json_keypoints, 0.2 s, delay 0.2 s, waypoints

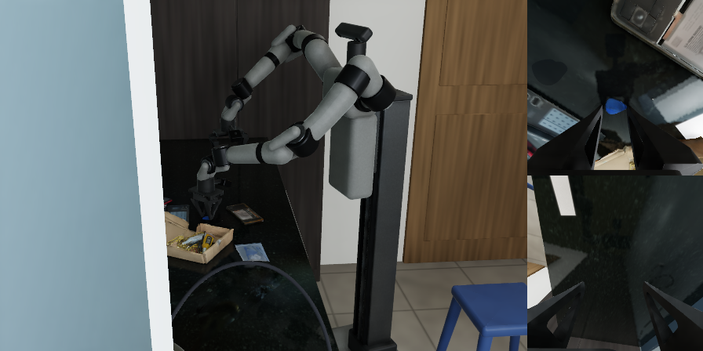R 292 -381 128, -3 0 -100, 100 0 -3, 90. L 461 -104 13, 1 0 -100, -53 85 -1, 37. Camera 935 1691 827, -33 -88 -34, -94 35 0
{"right": {"points": [294.7, -381.3, 248.4, 236.8, -380.9, 129.9, 346.3, -381.3, 127.1]}, "left": {"points": [459.9, -103.8, 133.5, 445.5, -80.4, 13.3, 475.6, -128.4, 13.7]}}

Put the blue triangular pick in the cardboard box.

{"right": {"points": [294.4, -381.7, 247.9, 237.0, -381.1, 129.2, 346.3, -382.1, 126.7]}, "left": {"points": [459.8, -104.4, 133.2, 445.8, -80.2, 13.1, 475.2, -128.1, 13.2]}}
